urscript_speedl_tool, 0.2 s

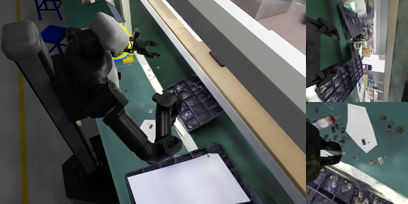R 105 1132 720, 0 100 1, 63 -1 78, 12. L 49 950 1216, 96 26 9, 9 2 -100, 92. Camera 1175, 0 78 63, 100 0 0

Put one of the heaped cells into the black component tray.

speedl(in_tool([-0.004, -0.003, 0.005, 0.00, 0.00, 0.00]), a=5) # right
rq_move(246) # right
speedl(in_tool([0.000, 0.000, 0.000, 0.00, 0.00, 0.00]), a=5) # left
rq_move(0) # left
